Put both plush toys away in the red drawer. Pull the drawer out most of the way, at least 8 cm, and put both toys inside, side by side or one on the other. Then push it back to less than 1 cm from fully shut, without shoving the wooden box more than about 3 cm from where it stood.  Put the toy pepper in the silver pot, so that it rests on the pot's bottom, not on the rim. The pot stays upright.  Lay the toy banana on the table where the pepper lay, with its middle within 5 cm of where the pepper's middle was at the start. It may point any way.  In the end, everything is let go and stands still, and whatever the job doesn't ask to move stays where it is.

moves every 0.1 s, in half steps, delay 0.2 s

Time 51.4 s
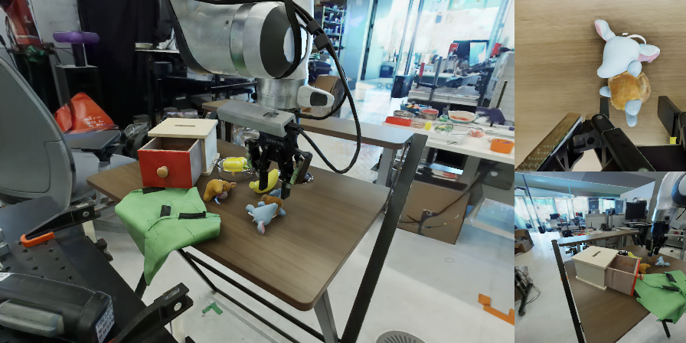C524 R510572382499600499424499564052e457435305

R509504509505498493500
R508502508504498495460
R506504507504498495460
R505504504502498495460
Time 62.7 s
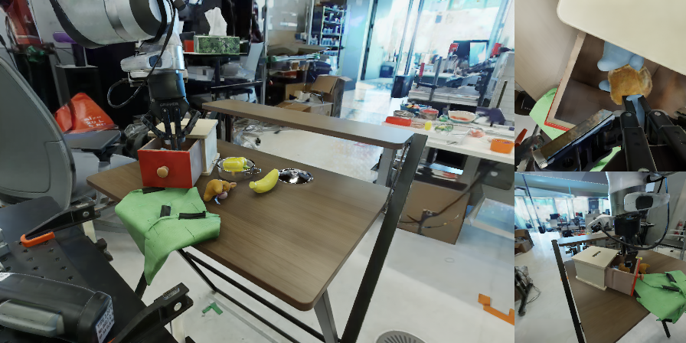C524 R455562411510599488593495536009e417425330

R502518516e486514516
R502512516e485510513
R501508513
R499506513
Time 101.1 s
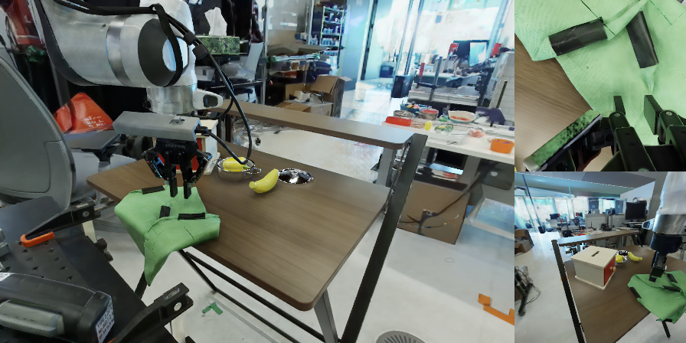C524 R462575386500600500402500517026e438423315

hold
hold
hold
hold
hold
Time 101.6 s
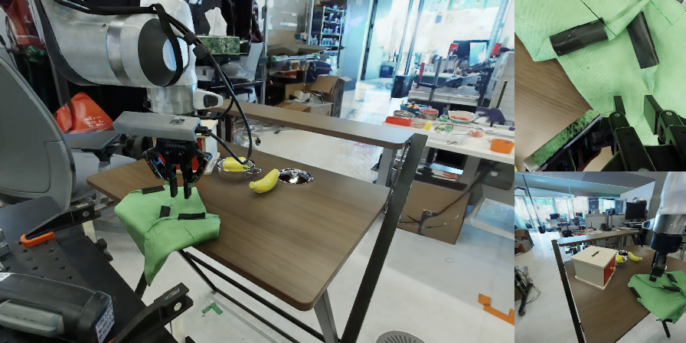C524 R462576386500600500402500518026e438423315

hold
R499504502
R499512502
R499516502
R499522502
R501524503
R500526504
R501526507
R500526511
R501526513
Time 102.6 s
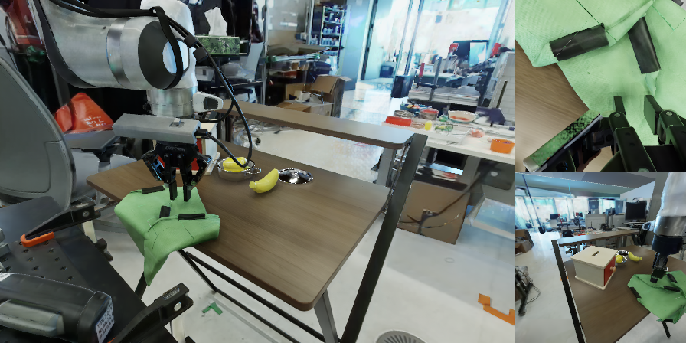C524 R462577385500600499402500517026e438423315

R502526514
R503526517
R503528517
R504528519
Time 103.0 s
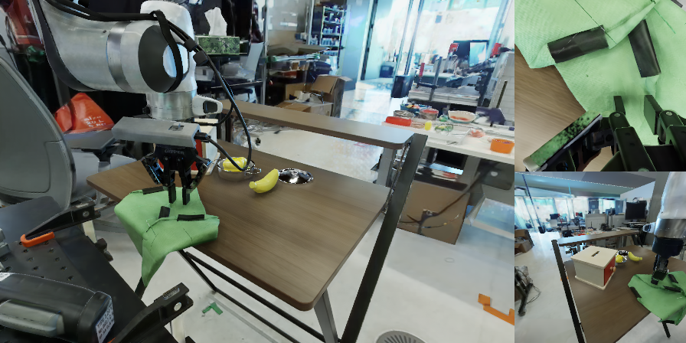C524 R462578384499600498402499517026e438424316

R504528519
R505528524
R505528528
R506530536503498499500
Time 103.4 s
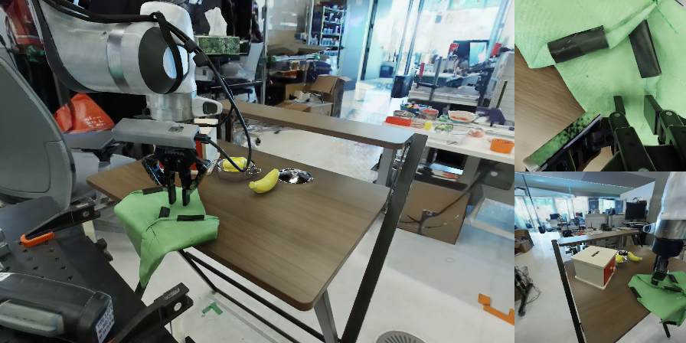C524 R462578384499600498402500517026e438424316

R507530543503496499500
R508530545503494499500
R508532547502494501500
R505532537
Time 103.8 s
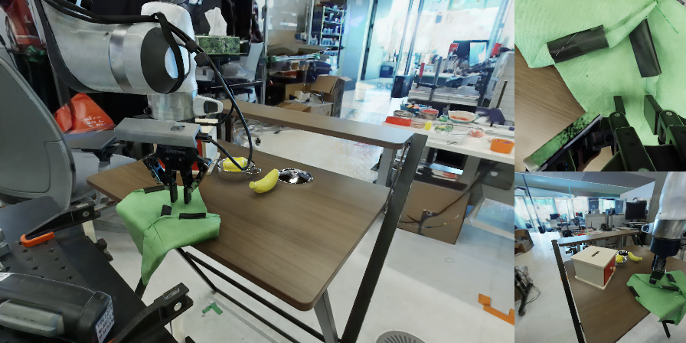C524 R462578387500600500401500517026e439425317

R504532535499494502500
R502532534499492502500
R502532536499492502500
R500532535499492502500
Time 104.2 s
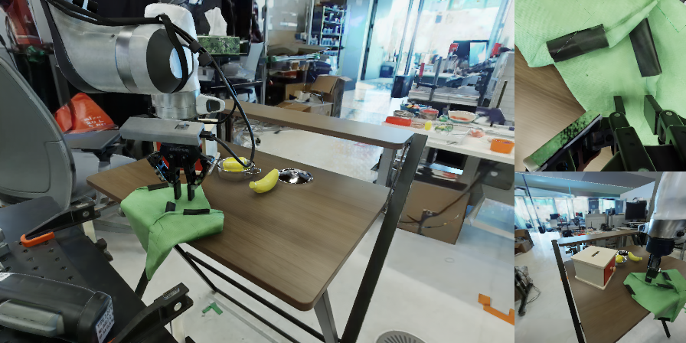C524 R464578390501600500401501516026e439426318

R500532535499492502500
R499532532498492504500
R500532530498492504500
R497530527498492504500
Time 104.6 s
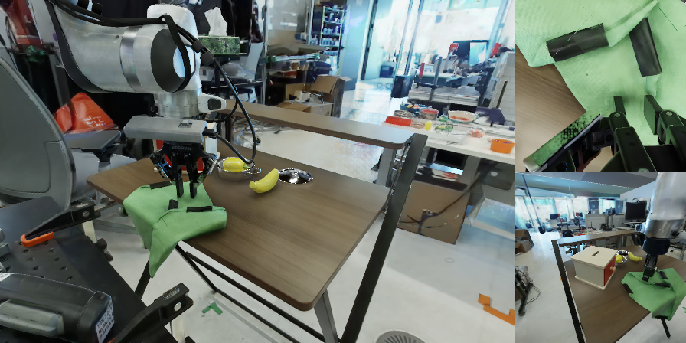C524 R464578392501600500401501514026e439427319

R497530523498494504500
R496532520501494503500
R496532518501494503500
R500500500500500500500
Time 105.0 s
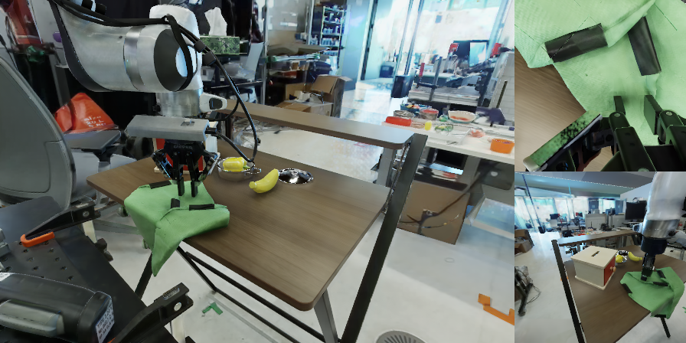C524 R464578393501600500401501513026e439428319

hold
hold
hold
hold
hold
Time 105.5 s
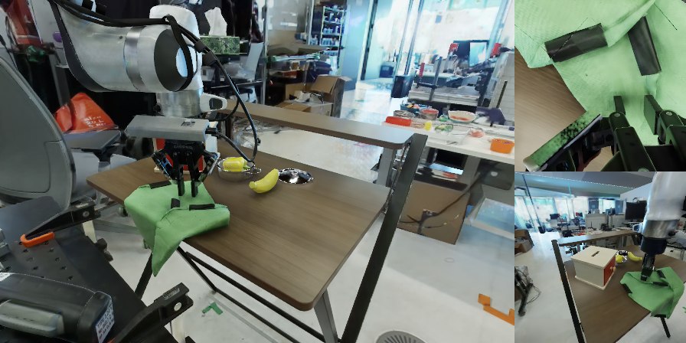C524 R464578393501600500401501513026e439428319

hold
hold
R500478500500500500540
R500454500500500500540
R499414493500500500540
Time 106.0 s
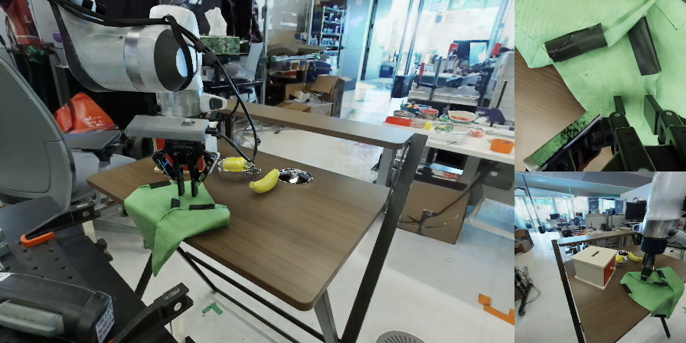C524 R464578393501600500401501513028e439427319

R498382484499500502540
R494356473499500502540
R491344465499500502531
R488366464499498502521
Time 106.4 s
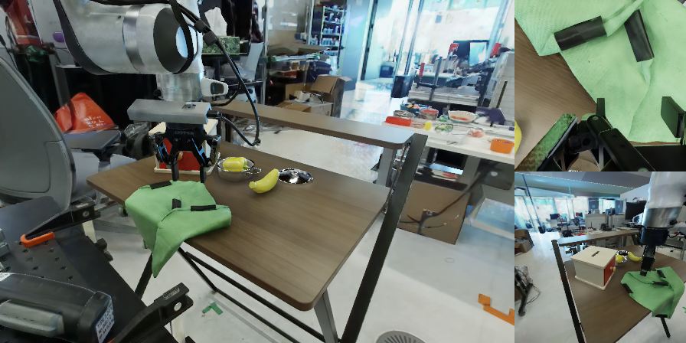C524 R466566394502600500401502514067e436421314

R485392465499498502512
R484434471
R484468477
R485488485
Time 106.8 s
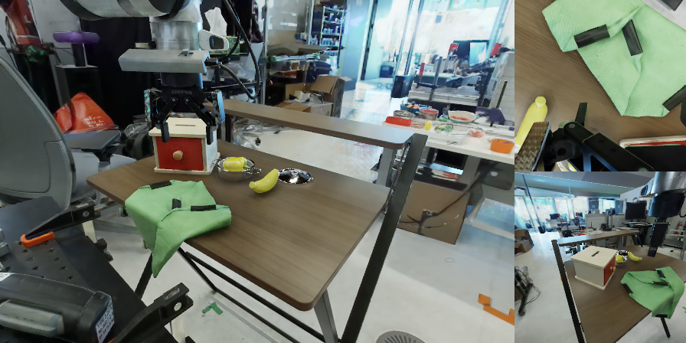C524 R466549392503600500401503514088e431412306

R487496490
R490496493
R491492496
R493492497
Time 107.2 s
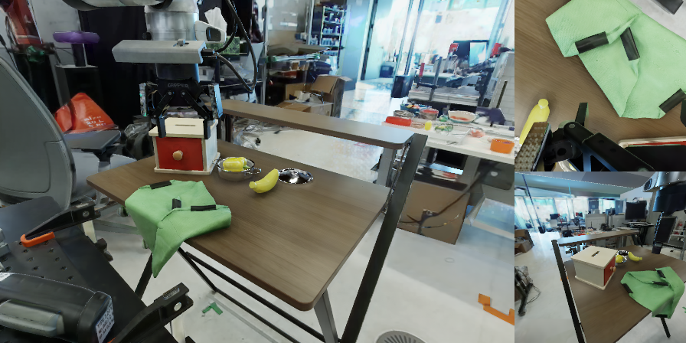C524 R465548390503600500401503514088e429410304

R496492498
R496494498
R499496497
hold
